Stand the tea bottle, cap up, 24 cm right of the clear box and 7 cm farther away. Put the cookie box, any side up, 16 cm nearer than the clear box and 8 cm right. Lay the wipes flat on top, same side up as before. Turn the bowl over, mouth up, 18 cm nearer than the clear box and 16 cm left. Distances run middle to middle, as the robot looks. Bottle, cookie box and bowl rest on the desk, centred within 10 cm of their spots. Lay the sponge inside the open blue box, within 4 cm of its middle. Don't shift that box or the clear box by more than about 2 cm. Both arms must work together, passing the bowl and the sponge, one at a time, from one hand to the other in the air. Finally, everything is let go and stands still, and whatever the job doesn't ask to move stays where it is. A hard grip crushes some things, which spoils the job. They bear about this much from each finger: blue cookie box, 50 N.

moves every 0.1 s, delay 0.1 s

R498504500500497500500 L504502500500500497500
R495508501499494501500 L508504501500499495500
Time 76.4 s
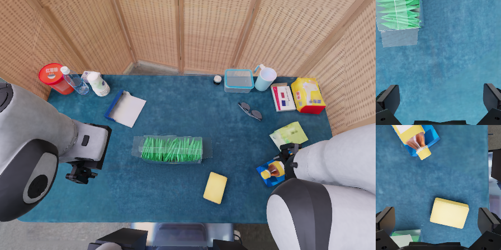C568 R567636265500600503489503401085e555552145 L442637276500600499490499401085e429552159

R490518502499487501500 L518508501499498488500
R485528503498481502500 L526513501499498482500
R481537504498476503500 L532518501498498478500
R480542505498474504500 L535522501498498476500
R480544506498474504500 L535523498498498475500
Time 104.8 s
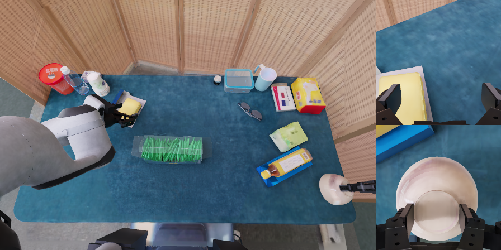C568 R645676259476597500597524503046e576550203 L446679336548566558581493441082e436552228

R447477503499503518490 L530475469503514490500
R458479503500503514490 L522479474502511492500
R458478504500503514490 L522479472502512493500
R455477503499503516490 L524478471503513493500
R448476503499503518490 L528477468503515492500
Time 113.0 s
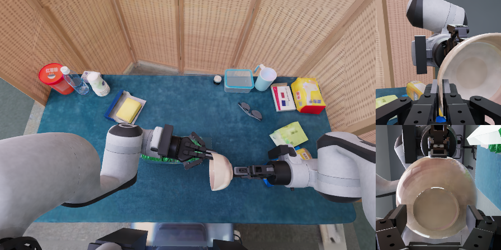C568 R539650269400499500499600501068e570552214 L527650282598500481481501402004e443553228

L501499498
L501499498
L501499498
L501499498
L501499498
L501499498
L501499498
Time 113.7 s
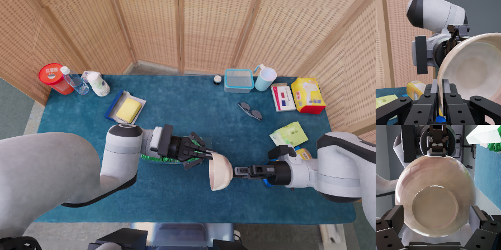C568 R539650269400500499500600500068e570552214 L527650282598500481481501402004e443553228

R512499501500500500517 L489499500
R524499501500500500517 L476500503500501501496
R535501502499503496514 L461502503499499506496
R541502504497507493505 L450503503497497511496
R538503505497508492500 L451503500496495512496
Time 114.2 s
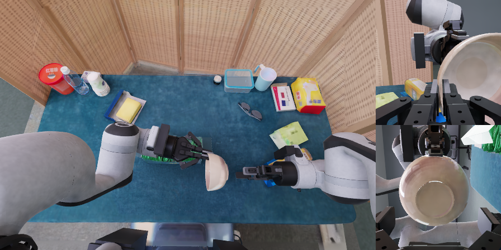C568 R547651269400504502504600499085e572552212 L520651283598503480480499402004e441552226

R530505505495510487500 L453504495495494517496
R523505505494512484500 L456507490494493522496
R518504505494513481500 L456508487494492525496
R514501503494515481500 L455508485494491526496
R512500501494516480500 L453507485494490527496
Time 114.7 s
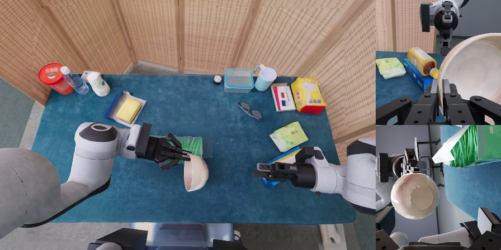C568 R559656272405526516524596489085e572549203 L505654281596525485488486402004e436547213

R511500500494516481500 L452508485493490527496
R511501499494516481500 L452509486493490526496
R510502499494516481500 L452511486494490526496
R509504499493515480500 L452514487494490526496
R508504499493515480500 L452516487494490527496
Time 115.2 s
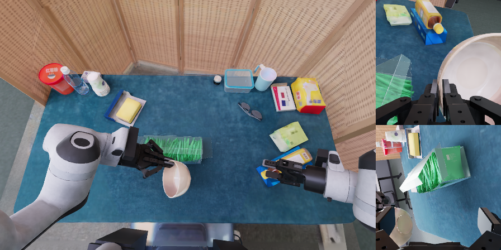C568 R568659275420552531545585473085e568545184 L489658276584553490505475403004e432544194

R508505500493515480500 L453519487494491527496
R510505499493515480500 L454520488494491527496
R511506498493515480500 L454522489495491527496
R513507498493515480500 L453524489495491527496
R513508498493515480500 L453526490495491526496
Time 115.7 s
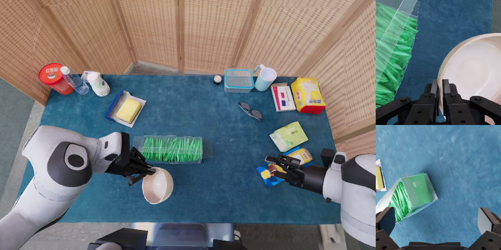C568 R575662277445574539558567455085e562545171 L473665271563577490523470407004e432545182

R513509497493515481500 L454527490495491526496
R507507496495511486500 L466520494497493519496
R508507496495510486500 L466521494497493519496
R511509496494511485500 L463523494496493521496
R508508496495509488500 L469518496497495517496
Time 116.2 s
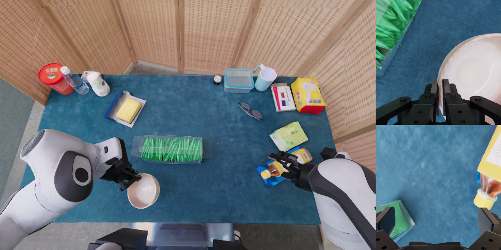C568 R582665278469586540562550440085e557545167 L460674267542590488539470413004e435545179

R508509497494510487500 L467520496497495519496
R511510497494511485500 L464523495496494520496
R509509496495509488500 L470520497497496517496
R509510497494510487500 L472527498497496516496
R511512497493511486500 L472534499497496516496
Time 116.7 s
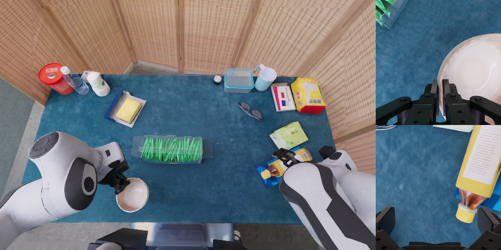C568 R586666279489592538561536430085e552545169 L449680263523596485551475417004e438545182

R510512497494510488500 L476533500497497513496
R511514498493511486500 L484540501498499509496
R514516499492512484500 L491545504499500505496
R518518500491514482500 L496542505
R519520501491515481500 L498536504
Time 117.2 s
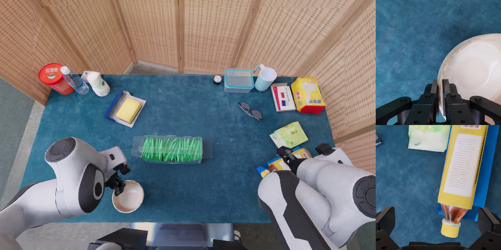C568 R593668279515594531556518419085e544546175 L443692262513598484556479420004e439544192

R522528504492515483500 L499527505
R525535508493514484500 L499520507
R519531510496511490500e492507558 L499513508
R515533512498507496500e506506555 L499509509
R512533513499504499500 L500506510
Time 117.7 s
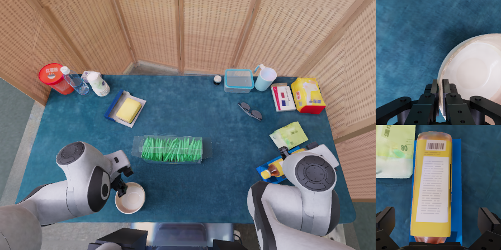C568 R602677279539590518543499410085e535548191 L443699261512598482557478420004e437545202

R506524511 L500504510501502500530
R501515509 L500504510501502500530
R497506508501500503500 L500504509501501500528
R494503508501499503500 L499505507501501500519
R493502507501499503500 L499505504500501500510
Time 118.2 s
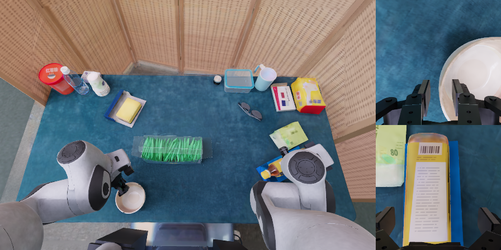C568 R605682281541590517542498409085e536550202 L443699263512598483556479420033e437545203

R494503505 L499504502
R495503504
R497502502
hold
L500498499
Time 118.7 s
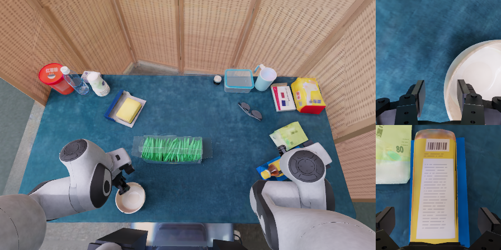C568 R603683282538591518542500409085e538549202 L443701263512598483556479420034e437545206

L500498499
L500498499
L499498499
L498488501
L497478502
L496464505
L495452505
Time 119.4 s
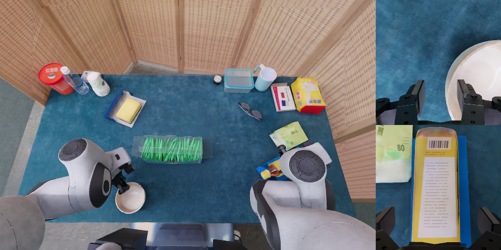C568 R603683282538591518542500409085e539549202 L443698265512598483555479419034e437545202

L494447506
L494447505
L495453504e513503450
L496460502e511504460
L498467500
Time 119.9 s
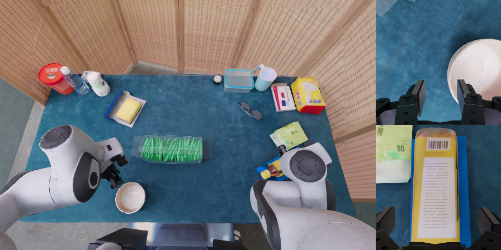C568 R603683282538591518542500409085e539549202 L441682269512598484555480419034e440545188

L500474499
L501480498
L501484497
L501485497
L501486497
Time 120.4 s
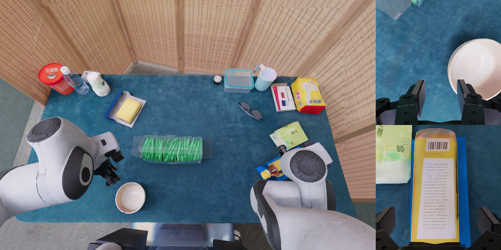C568 R603683282538591518542500409085e539549202 L441675270512598485555481418034e442545182

L501485498
L501485498
L501485498
L501488497
L501491496
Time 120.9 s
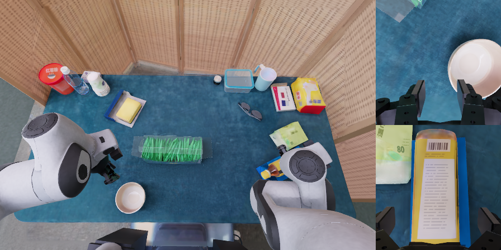C568 R603683282538591518542500409085e538549202 L441672271512598485554481418034e443546180

L501493495
L501494494
L501495496
L500496498
L500498499
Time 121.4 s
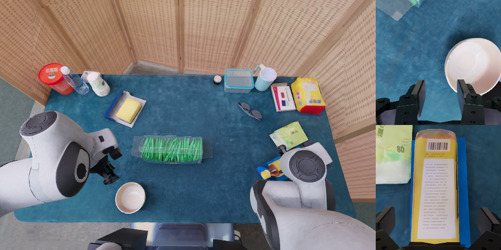C568 R603683282538591518542500409085e538549202 L441670270512598483555479419034e443546179

hold
hold
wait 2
R504508502
R507516504
R511525506
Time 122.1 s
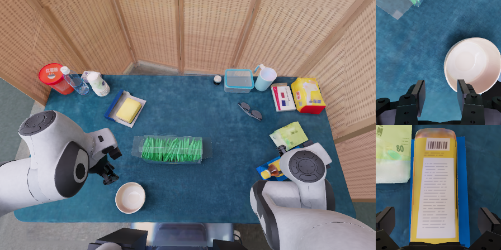C568 R603685282538591518543499410085e539550204 L441670270512598483556479420034e443546179

R514529509
R515528512
R514526513
R510517513
R506510511
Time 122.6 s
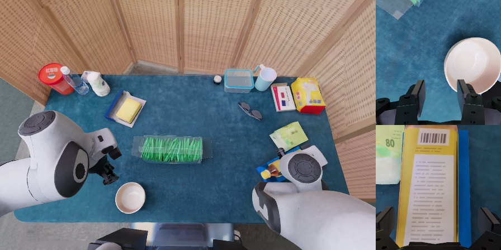C568 R608695282537591517544499410085e542553215 L441670270512598483556479420034e443546179

R503504511
R501501510
R501500510502502500460
R501500509502502500460
R502500508502502500460
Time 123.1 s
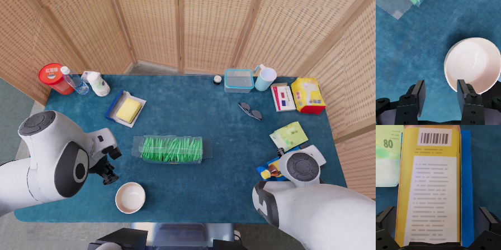C568 R608696284538591517544499410072e543555218 L441670270512598483556479420034e443546179

R502500505501501500460
R501500502501501499460
R501501500500500499460
R501501500500500499460
R501501500500500499460
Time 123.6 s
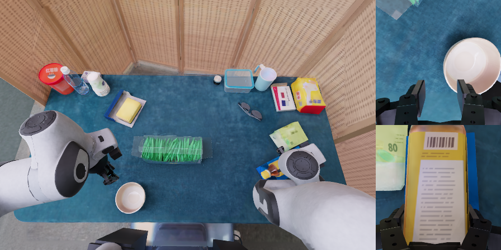C568 R608696285538591518543500410054e543555218 L441670270512598483556479420034e443546179

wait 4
R501489500
R501478500
R499457500500500500490
R495440500499501502490
R476435501497501511490e508471417
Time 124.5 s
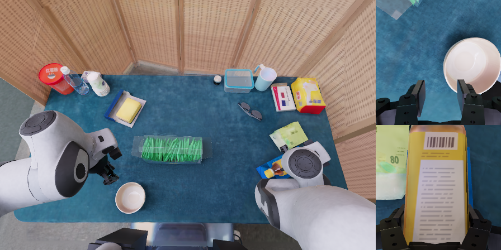C568 R611687286543589518542499409054e540553212 L441670270512598483556479420034e443546179

R459436500495501519490e510474414
R445448500493501527490e516479425
R434458502491501532490e518484439
R436470503491500531490e518488455
R432476506491499533490e520491469
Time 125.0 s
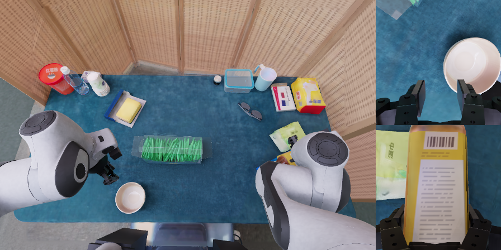C568 R602668287531594514535502407054e538548193 L441670270512598483556479420034e443546179

R435482506492498532490
R451491503493498525490
R454493502493498524490
R453493503492499525490
R457494503493498523490
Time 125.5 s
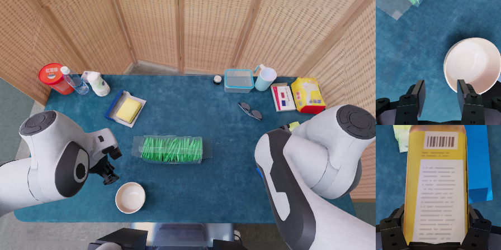C568 R585661290505600508531506405054e541546186 L441670270512598483556479420034e443546179

R453491505493498525490
R450490506493498527490
R455492505494498525490
R453492508494498527490
R450492511494498529490
